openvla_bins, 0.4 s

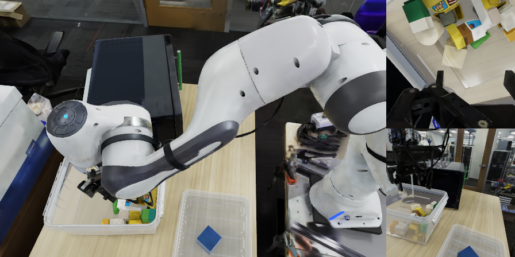R -236 138 722, -8 45 89, -51 75 -43, 77. Camera 849, 0 -60 -80

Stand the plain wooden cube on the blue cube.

125 141 165 131 142 152 220
